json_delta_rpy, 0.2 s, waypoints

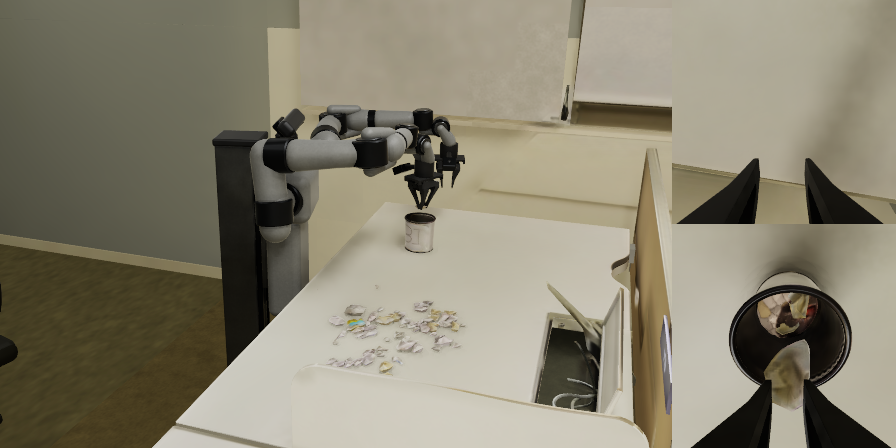R 395 173 139, 0 0 -100, 67 74 0, 19. L 470 419 130, 0 -1 -100, -100 0 0, 28. Base. Camera 394 -1880 823, -12 93 -34, 99 12 0

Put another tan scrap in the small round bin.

{"right": {"position": {"x": -1.3, "y": 8.0, "z": -35.1}, "rotation": {"roll": -0.3, "pitch": -0.1, "yaw": 0.3}, "grip": 0.14}, "left": {"position": {"x": -0.3, "y": 0.0, "z": -0.2}, "rotation": {"roll": 0.0, "pitch": 0.1, "yaw": 0.0}, "grip": 0.32}}
